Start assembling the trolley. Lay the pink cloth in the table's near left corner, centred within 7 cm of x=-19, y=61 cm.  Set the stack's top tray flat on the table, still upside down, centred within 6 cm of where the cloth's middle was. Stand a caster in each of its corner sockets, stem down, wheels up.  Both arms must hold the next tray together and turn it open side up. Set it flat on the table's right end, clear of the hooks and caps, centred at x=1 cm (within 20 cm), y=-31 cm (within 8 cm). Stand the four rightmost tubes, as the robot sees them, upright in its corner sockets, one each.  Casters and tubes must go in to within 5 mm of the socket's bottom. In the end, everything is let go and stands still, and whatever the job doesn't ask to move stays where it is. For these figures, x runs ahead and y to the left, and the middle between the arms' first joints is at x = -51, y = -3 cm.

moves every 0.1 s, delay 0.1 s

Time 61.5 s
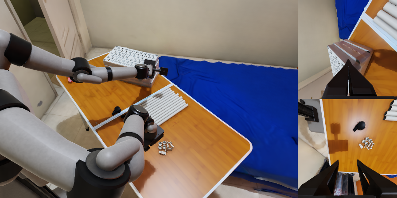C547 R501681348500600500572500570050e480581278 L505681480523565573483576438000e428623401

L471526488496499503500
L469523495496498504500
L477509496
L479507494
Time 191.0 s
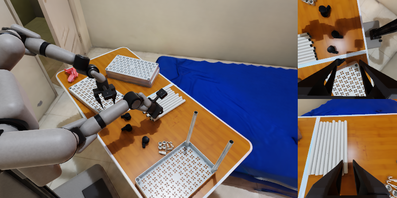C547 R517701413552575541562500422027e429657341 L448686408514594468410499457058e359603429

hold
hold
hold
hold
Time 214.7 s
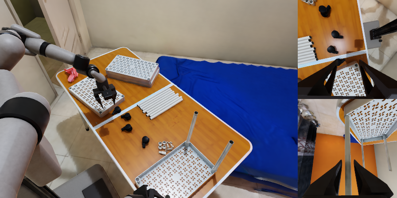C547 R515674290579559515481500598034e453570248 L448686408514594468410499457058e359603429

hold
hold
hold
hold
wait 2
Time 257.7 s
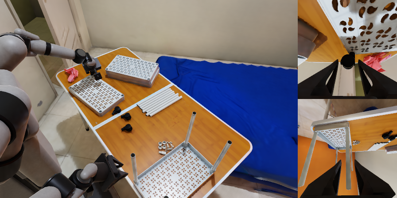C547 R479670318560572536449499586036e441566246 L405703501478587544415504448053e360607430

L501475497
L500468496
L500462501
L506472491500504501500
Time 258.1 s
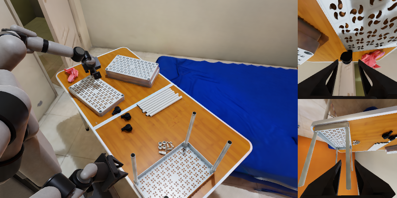C547 R479670318560572536449499586036e441566246 L405697498478588542415503448053e358603429

L513486477496510501500
L514494474495511501500
L514495474495511500500
L513495474495512501500
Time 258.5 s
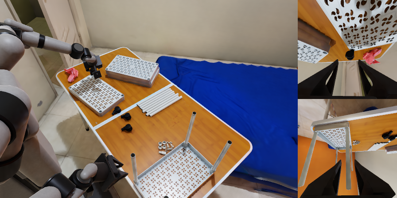C547 R479670318560572536449499586036e441566246 L412692490483590541409502459053e356597429

L514494476495511500500
L517493476495511500500
L516495475495512500500
L514497475495511500500
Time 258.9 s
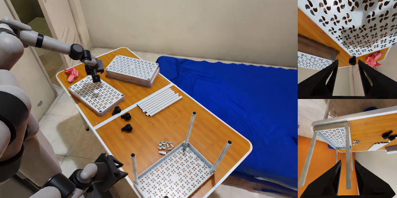C547 R479670318560572536449499586036e441566246 L419692478489593535403499474053e355595428

L514498475495511500500
L516498474495512500500
L516499475496512500500
L517500474496512500500
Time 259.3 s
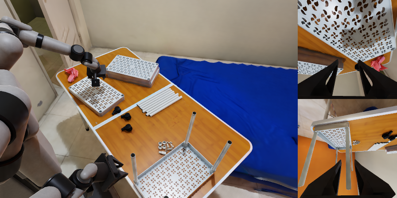C547 R479670318560572536449499586036e441566246 L425692467495596528401497490053e355594428

L518501472495512500500
L517501474495511500500
L517503474495512500500
L517504473495513501500
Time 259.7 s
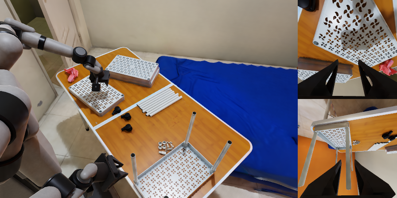C547 R479670318560572536449499586036e441566246 L432694456500598521400498507053e357597429

L516504474495512501500
L516505474496511500500
L517507474496512500500
L515508474495512501500
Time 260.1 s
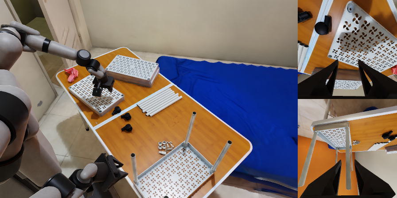C547 R479670318560572536449499586036e441566246 L440696444503599514403500524053e361600430

L516508473495512501500
L515509476496511500500
L515509477496510500500
L509506486497506500500
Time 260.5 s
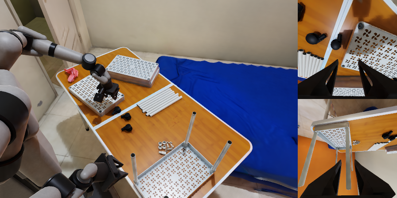C547 R479670318560572536449499586036e441566246 L447699433505600505408503540053e365606430

L507505491498505501500
L506505492499505501500
L507504491499505500500
L506503492499505500500
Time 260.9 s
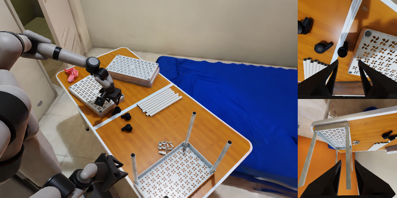C547 R479670318560572536449499586036e441566246 L451701427505600501412504547053e369610430

L504503496499504500500
L503503498
L503501499500502500500
L503500500
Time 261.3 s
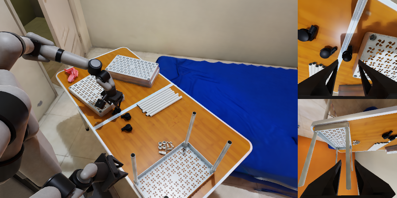C547 R479670318560572536449499586036e441566246 L452703423505600498414505551053e371612429

L503500501500502500500
L503501501
L502501501500501500500
L501500502
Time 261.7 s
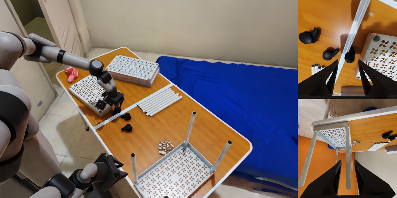C547 R479670318560572536449499586036e441566246 L454704421505600496416506553053e372613429

L499499505
L499498505
L499498505
L500498505
L500498504
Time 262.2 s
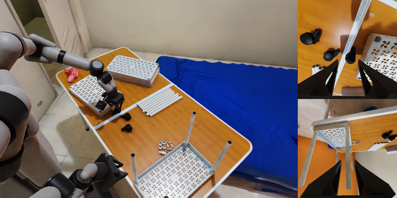C547 R479670318560572536449499586036e441566246 L454704421505600496416506554053e373613429

L499499503
L499500502
hold
hold
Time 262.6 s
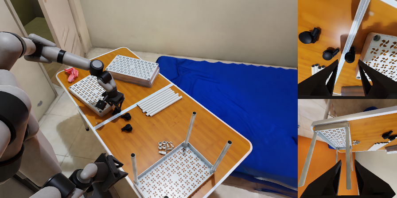C547 R479670318560572536449499586036e441566246 L454704422505600497416506554053e372613429

hold
L501504502507500496500
L501508503514500491500
L498512498515501489500
L494517495514501491500
L497516500512500492494
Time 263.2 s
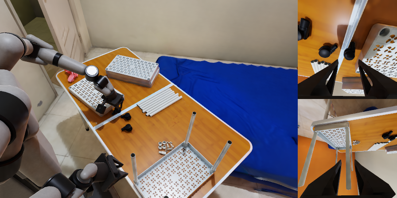C547 R479670318560572536449499586036e441566246 L455706425517597517417505555053e369614429

L500514500508500494494
L500512499505500495500
L500509498503500497500
L500508496
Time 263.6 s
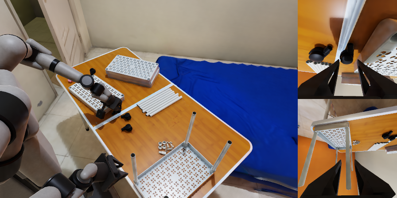C547 R479670318560572536449499586036e441566246 L455710427524593529417505556047e366617427

L502507497
L501508498
L501508498
L502507498
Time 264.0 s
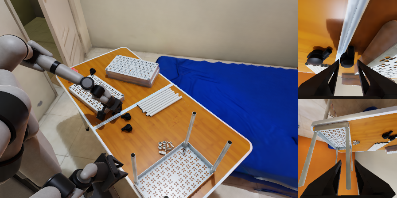C547 R479670318560572536449499586036e441566246 L455713426525592529417504556047e367619427

L502507499
L502504499
L502502498
L502500498499500499460
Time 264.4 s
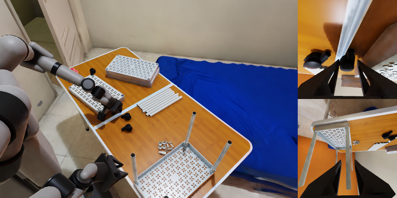C547 R479670318560572536449499586036e441566246 L455715427524592529417505556047e368620427

L501501498499500499460
L501501499499500500465
L500501499499500500465
L500500499500500500465
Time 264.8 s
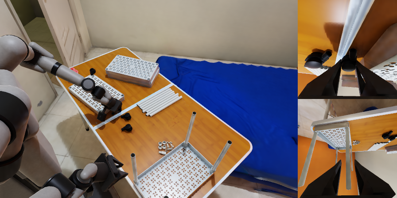C547 R479670318560572536449499586036e441566246 L455715426525592529417505556036e367620427

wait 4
L500477497500499500490
L500454495500498500490
L500459483500492500490
L500476477502487500490
